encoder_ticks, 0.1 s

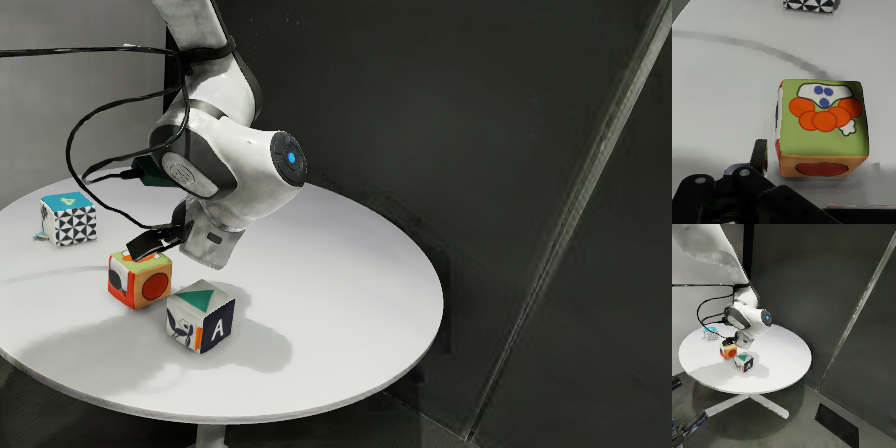R joints -9 29 1 -121 60 127 40, 551 65 122, 5 71 -71, 100 -7 0, 84. Camera 97 -468 534, 82 40 -42, 51 -83 20
1944,2382,2057,674,2730,3491,2499,84

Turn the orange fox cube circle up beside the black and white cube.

1942,2388,2061,682,2729,3489,2501,84
